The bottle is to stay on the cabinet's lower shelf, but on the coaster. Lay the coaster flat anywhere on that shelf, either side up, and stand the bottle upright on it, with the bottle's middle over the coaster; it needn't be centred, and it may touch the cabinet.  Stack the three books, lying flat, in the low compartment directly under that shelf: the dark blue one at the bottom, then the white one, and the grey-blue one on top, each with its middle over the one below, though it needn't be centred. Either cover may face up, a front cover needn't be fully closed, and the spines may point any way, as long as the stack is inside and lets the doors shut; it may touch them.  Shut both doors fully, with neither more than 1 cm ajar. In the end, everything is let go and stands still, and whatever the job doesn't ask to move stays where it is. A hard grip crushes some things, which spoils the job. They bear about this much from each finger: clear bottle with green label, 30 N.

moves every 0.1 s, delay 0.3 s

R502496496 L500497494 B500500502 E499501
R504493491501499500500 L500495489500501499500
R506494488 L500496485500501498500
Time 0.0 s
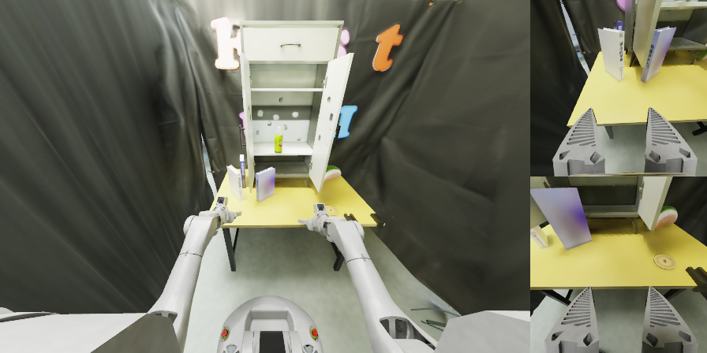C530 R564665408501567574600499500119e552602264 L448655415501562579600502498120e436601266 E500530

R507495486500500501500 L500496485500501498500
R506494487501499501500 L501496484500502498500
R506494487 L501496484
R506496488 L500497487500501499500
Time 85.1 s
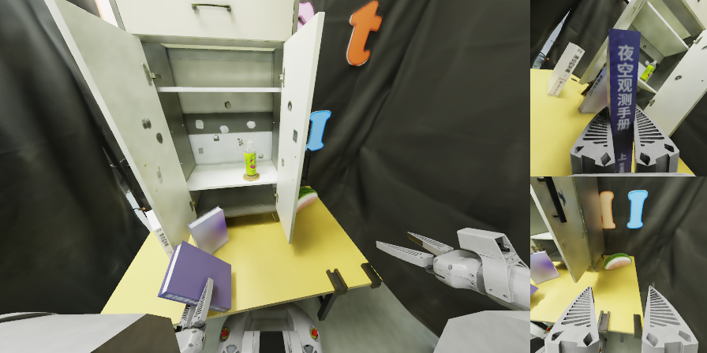C530 R605605328478549585597499525119e577583190 L446647317503497600581442496053e430583191 E500530

L516479527501505492490
L515479525502505493490
L514478526502504493490
L515478530500504492490
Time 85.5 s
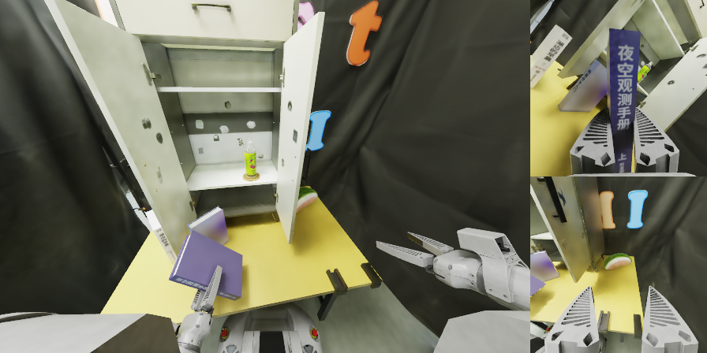C530 R605605328478549585597499525119e577583190 L453641325511496599573432489053e426582193 E500530

L514478527501503493490
L513478527500503493490e498504506
L514479531499503492490
L512478528500502493490
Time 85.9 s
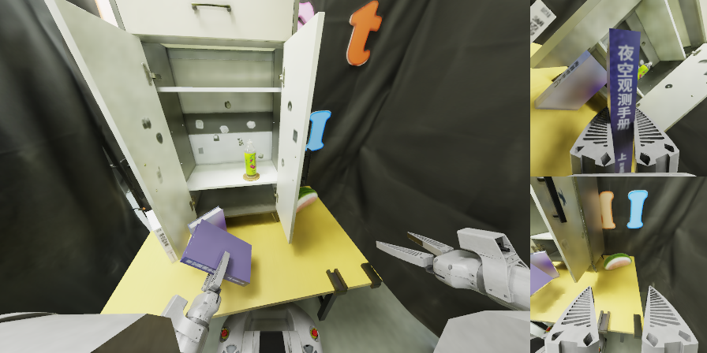C530 R605605328478549585597499525119e577583190 L460636335517496598565425486053e422583195 E500530

L512479529500501494490
L513480530499501494490
L512479528499501494490
L507483518501500496490
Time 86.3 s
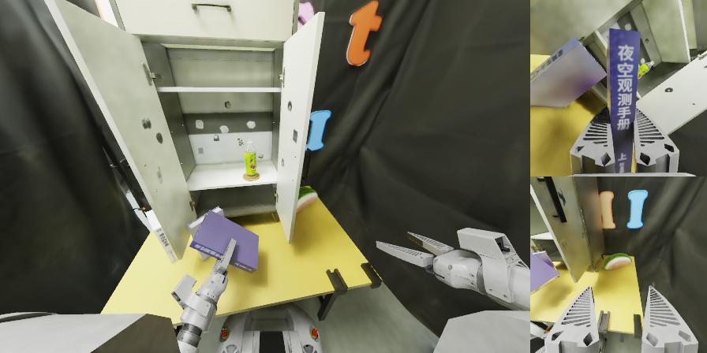C530 R605605328478549585597499525119e577583190 L466631346520499598556418488053e421584199 E500530

L505486515501500497490
L505488516500500497490
L505486516500500497490
L504486514501499497490
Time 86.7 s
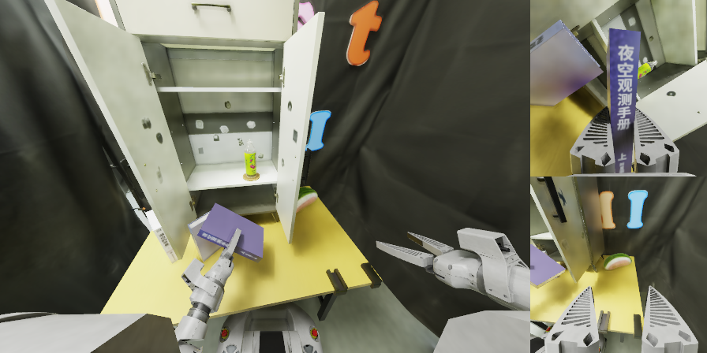C530 R605605328478549585597499525119e577583190 L469628353521501598552415489053e421586202 E500530

L504487512
L503488511501500498490
L502489509
L501489509501499498490e504503502
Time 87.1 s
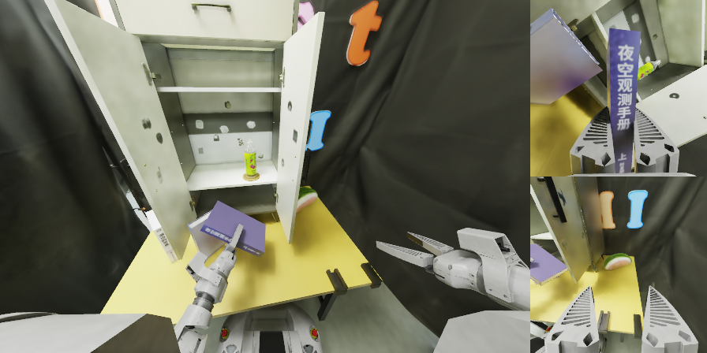C530 R605605328478549585597499525119e577583190 L471627358521503598550414492053e421588204 E500530

L500489509
L500488509
L500489507502500498490
L500490505
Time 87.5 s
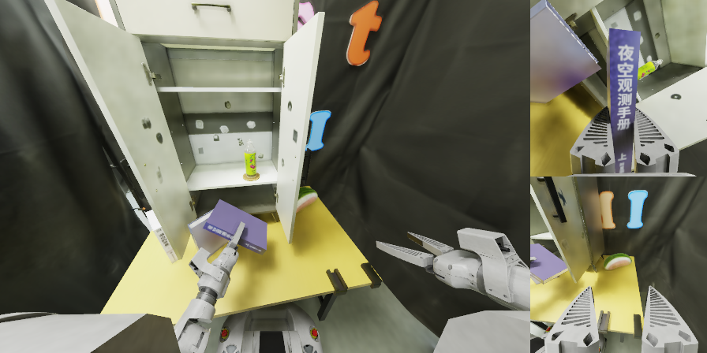C530 R605605328478549585597499525119e577583190 L473626360521504598548413493053e422589205 E500530

L498490504
L498489504
L499489504
L499492503
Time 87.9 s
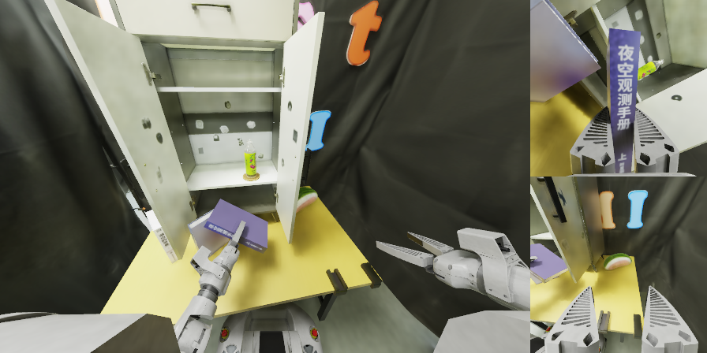C530 R605605328478549585597499525119e577583190 L473626361521504598548412493053e422590206 E500530

L498495502
L499497501
L499498500
hold
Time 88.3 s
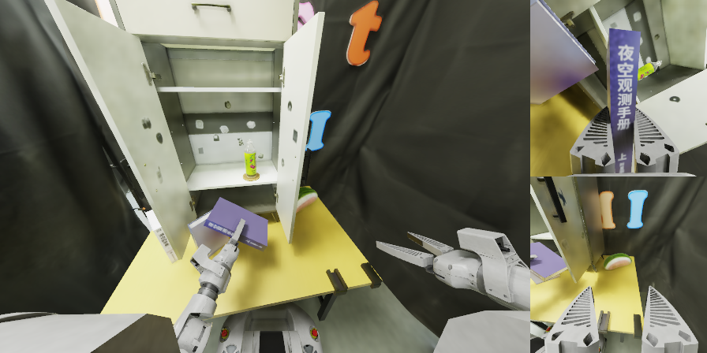C530 R605605328478549585597499525119e577583190 L473624362521503598547412492053e422590206 E500530

hold
hold
hold
L502499512498500498490
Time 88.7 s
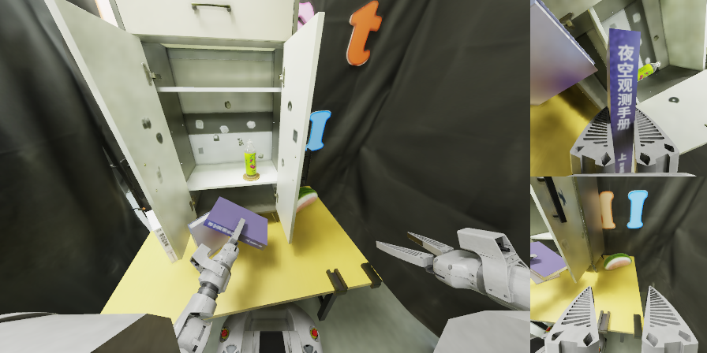C530 R605605328478549585597499525119e577583190 L473624362521502598547412492053e422590207 E500530

L504497524496500496490
L506496533494499495490
L507496536493498494490
L507495530495499494490
L507497531496499495490
L506501535495497496490
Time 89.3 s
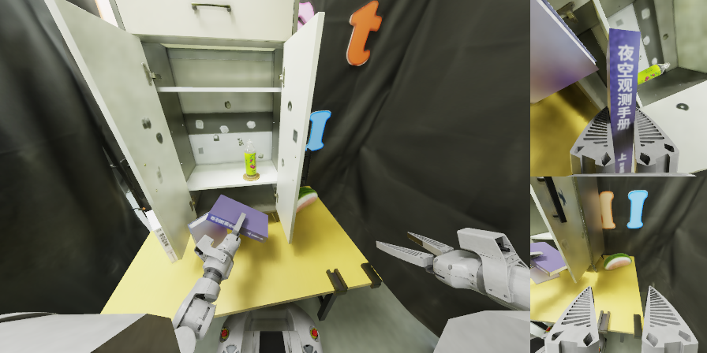C530 R605605328478549585597499525119e577583190 L473624371519508598542409499053e423593212 E500530

L505501528496497496490e517512522
L505501529498497496490
L502506533498496497490
L502504529498496498490
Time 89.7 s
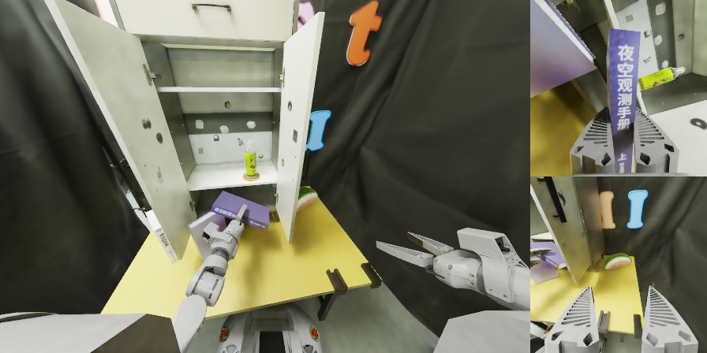C530 R605605328478549585597499525119e577583190 L474623384516513598536407506053e428598222 E500530

L501502529500496498490
L500505534502495498490
L501504532502495498490
L503504532504495497490
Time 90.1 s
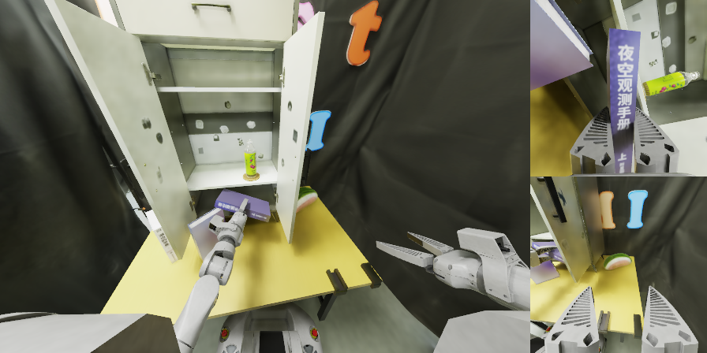C530 R605605328478549585597499525119e577583190 L474625396511515598531406511053e435602233 E500530

L504506535507495496490
L505506525504497498490
L505507517504498496490
L504510515506497493490
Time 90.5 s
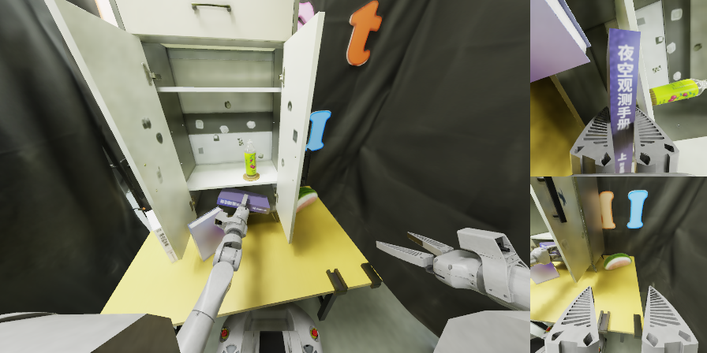C530 R605605328478549585597499525119e577583190 L473627408504510599527404508053e441604243 E500530

L504517512505496491490
L506515510505496491490
L507518504505495488490
L509521500505493486490
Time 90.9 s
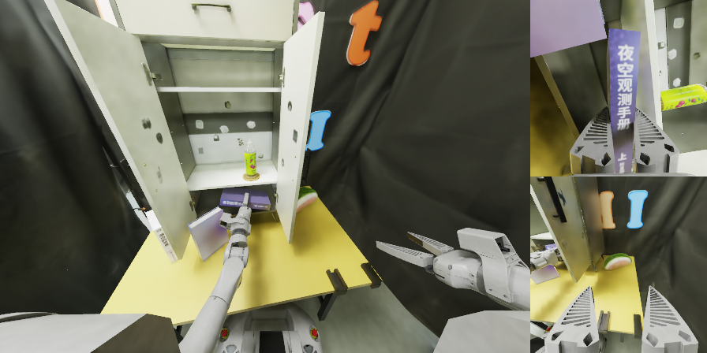C530 R605605328478549585597499525119e577583190 L473632415499501600517402501053e448603254 E500530

L507517511503495490490
L505510525501498494490
L501500531500500497490
L503497531e493485539
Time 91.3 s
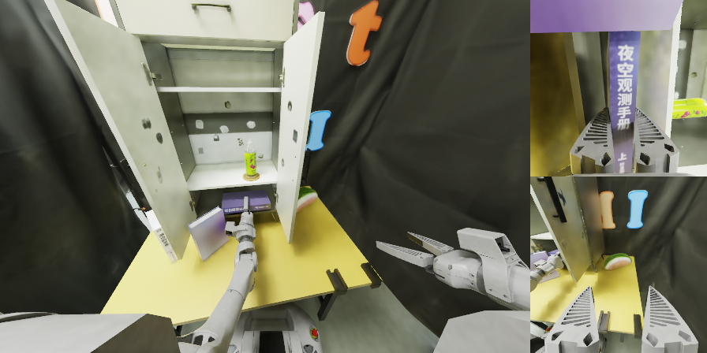C530 R605605328478549585597499525119e577583190 L473639416490496599503400496053e455601263 E500530

L503497529499502499490e492484536
L498498527498501500490
L497497524497501500490
L500498522497501500490
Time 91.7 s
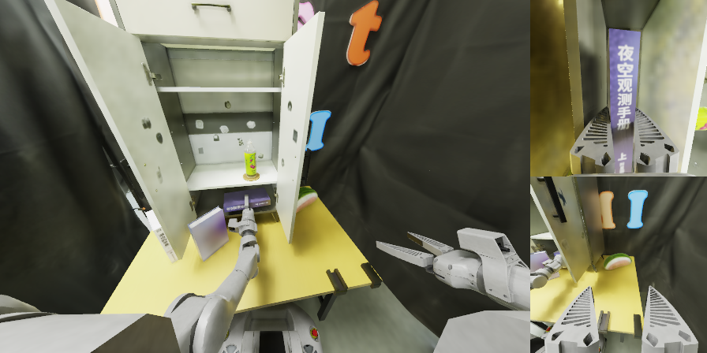C530 R605605328478549585597499525119e577583190 L472642428488497599498400497053e456595279 E500530

L501501519497501499490e497484524
L502501518497502499490
L501499516497502500490
L501503514496501499490
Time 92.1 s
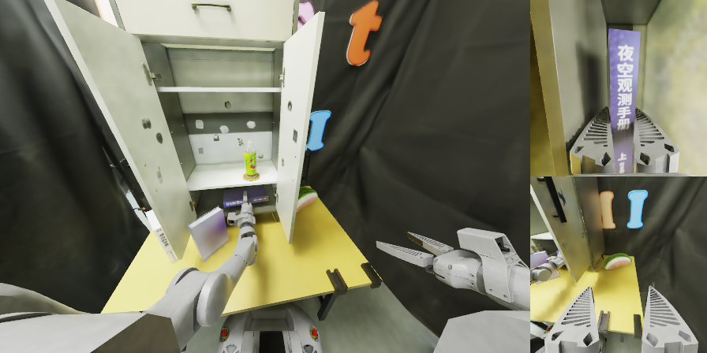C530 R605605328478549585597499525119e577583190 L470642435488501599498400501053e454590288 E500530

L504504508494501498514
L506503503493501498500
L505503498494502499521
L504510496492501499512
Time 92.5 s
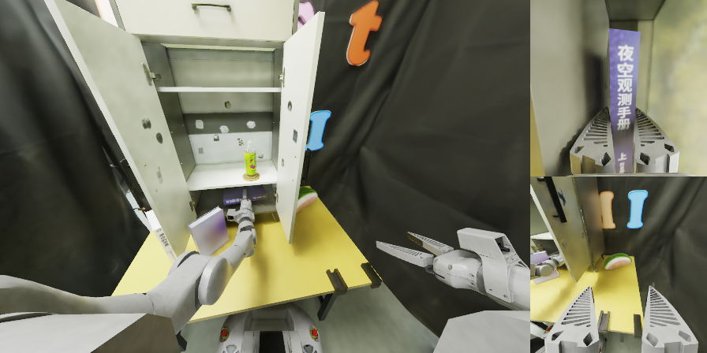C530 R605605328478549585597499525119e577583190 L468643442488509599496400508053e453587292 E500530

L505507490495501500505
L507504484
L508508480e495511481
L508508479e494510482
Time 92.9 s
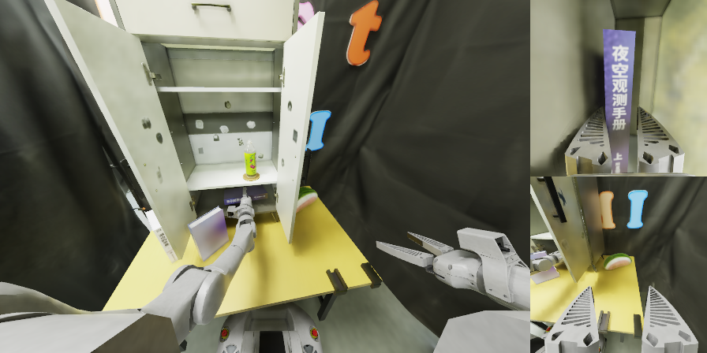C530 R605605328478549585597499525119e577583190 L469642441488515598494401515074e452591287 E500530

L504508479
L505508479
L507508479
L508507481
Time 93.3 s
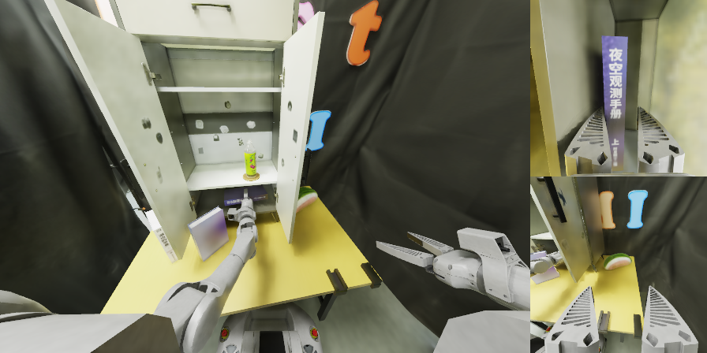C530 R605605328478549585597499525119e577583190 L471642435489515598494401515075e451595280 E500530

L507506484
L506506490
L506505491
L506504491
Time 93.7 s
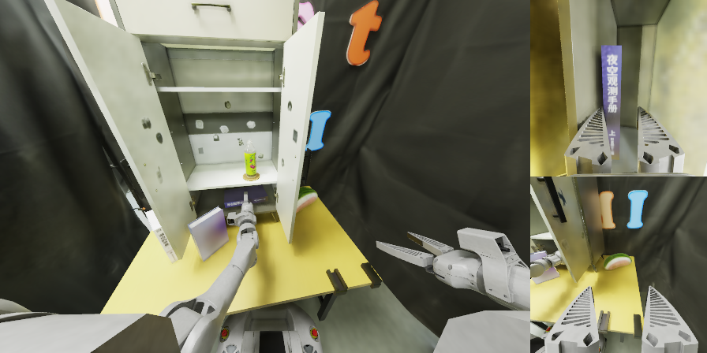C530 R605605328478549585597499525119e577583190 L472643428488516598494401515075e451598273 E500530

L506505491
L506505492
L506506492e495501497
L506508491e494501497
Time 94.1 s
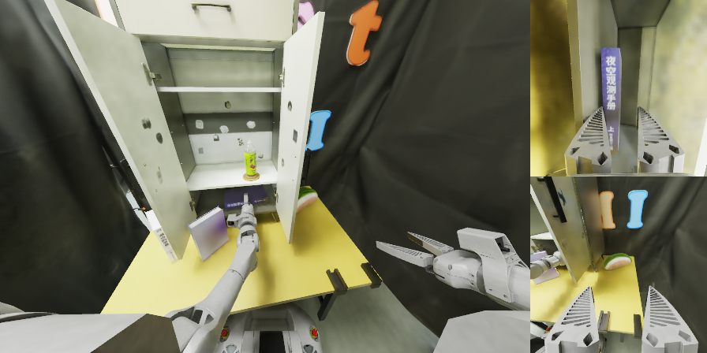C530 R605605328478549585597499525119e577583190 L472643425488516598494401515075e451599270 E500530

L502509491
L503509494
L504509496
L504508497
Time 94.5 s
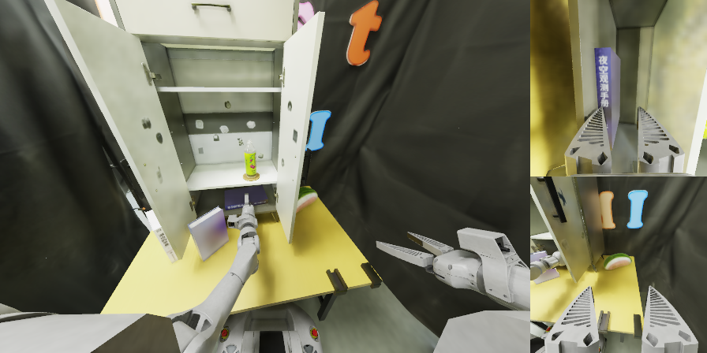C530 R605605328478549585597499525119e577583190 L473642423488515598495401514075e449600269 E500530

L504508497
L504508497
L504509496
L504506497
L503504499
L502502499
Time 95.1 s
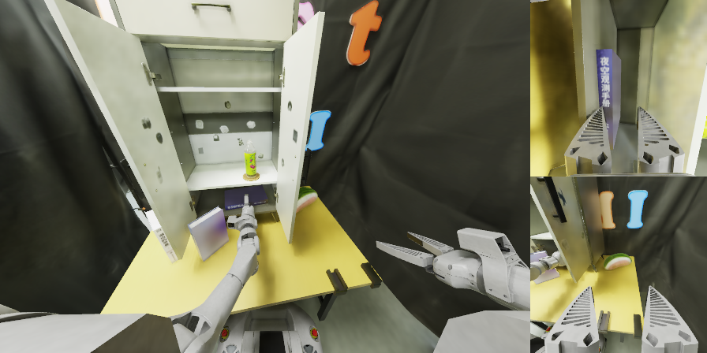C530 R605605328478549585597499525119e577583190 L473642423488515598495401515075e449600269 E500530

L502501500
hold
hold
hold
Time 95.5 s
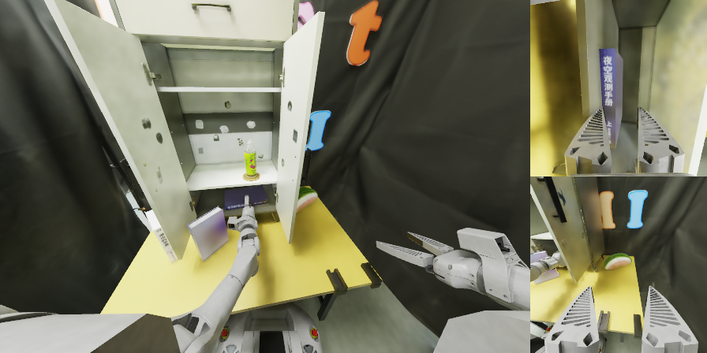C530 R605605328478549585597499525119e577583190 L474644422489516598495401516075e449600268 E500530

hold
L497485489499500503500
L494470477498499506500
L486466467496499510500
L485472463495499512500
L483484462495500513500
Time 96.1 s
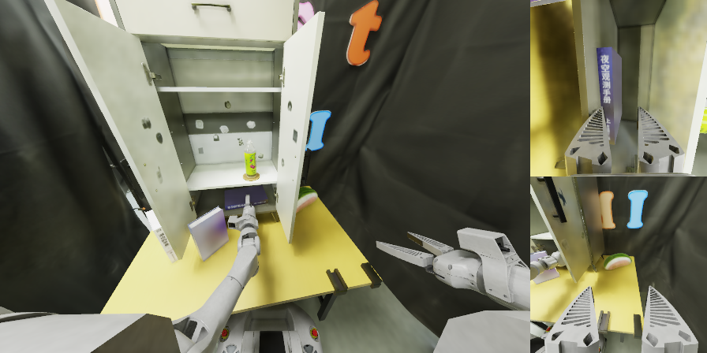C530 R605605328478549585597499525119e577583190 L474638418489518598499402518075e447601264 E500530

L483496463494501513500
L485500472495501510500
L486505474495502511500e486500476
L486510471495503513500e484498474
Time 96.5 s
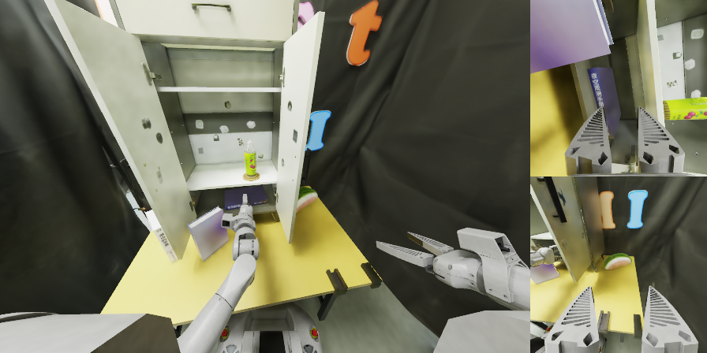C530 R605605328478549585597499525119e577583190 L470631406486523596514404525075e441603254 E500530

L487512474495502510500
L486512475495502511500
L485513472495503513500
L487513475495503511500
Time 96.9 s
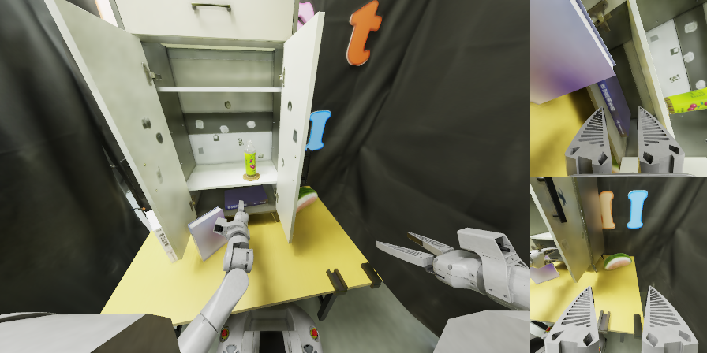C530 R605605328478549585597499525119e577583190 L464635394485529595531410532075e433602244 E500530

L486514476495503511504
L483515474495503512500
L484514476496503511500
L483513477496502511505
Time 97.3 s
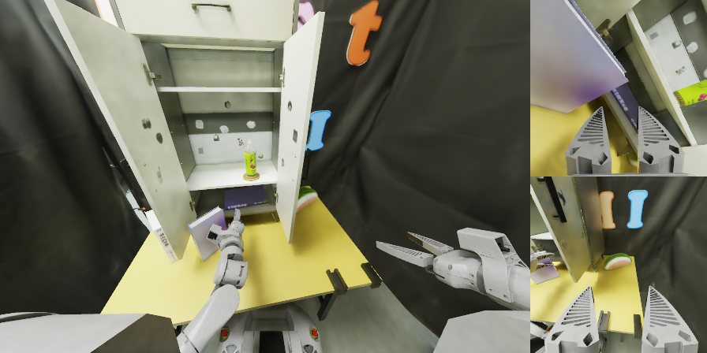C530 R605605328478549585597499525119e577583190 L460639385484533593544418536076e427601239 E500530

L480514475496502513505e488493481
L483512478496502511500e491493482
L483515476496502511500
L480514475496502513500
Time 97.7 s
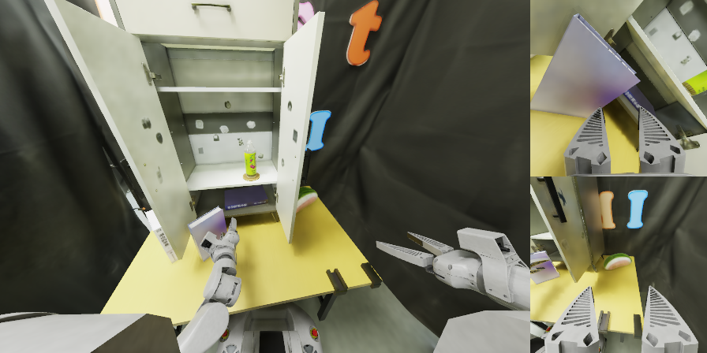C530 R605605328478549585597499525119e577583190 L452646375481535592560430539082e420597232 E500530

L481513477497501512500
L481513477497501512508
L478514475497500514508
L481513478498500512500
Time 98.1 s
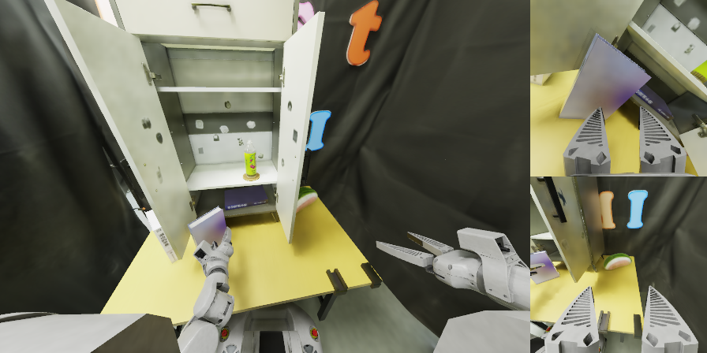C530 R605605328478549585597499525119e577583190 L447651367478537590570441541082e416595227 E500530

L480513479499501512505e500496485
L476513477499501514500e501496483
L479513479499500511500
L478511481500500511500
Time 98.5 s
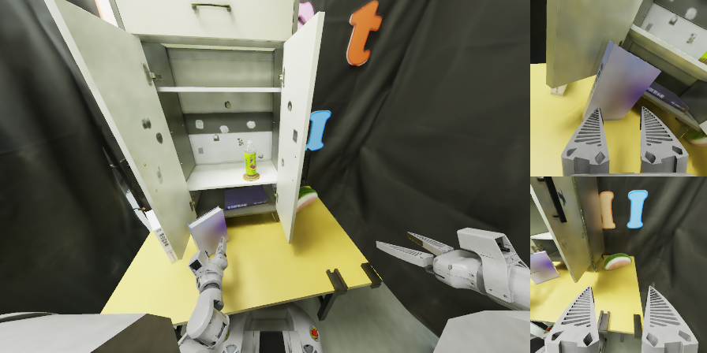C530 R605605328478549585597499525119e577583190 L438656358472535589581458542091e414593223 E500530

L473510481501501514500
L476510483501501512500
L475509484502501511500
L471508484503502512500e504500495
